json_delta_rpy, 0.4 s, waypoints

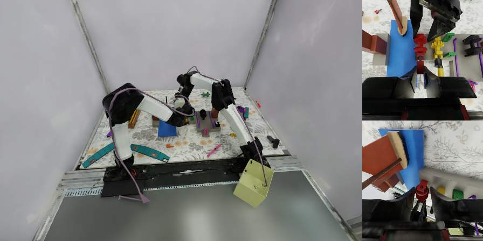R 402 26 59, 1 39 -92, -2 -92 -39, 44. L 299 32 65, 85 -2 -53, -2 -100 0, 20. Camera -381 67 707, 73 -6 -69, -8 -100 0

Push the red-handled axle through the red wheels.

{"left": {"position": {"x": 6.6, "y": -0.5, "z": -0.2}, "rotation": {"roll": -0.2, "pitch": -0.2, "yaw": 0.0}, "grip": 0.00}}
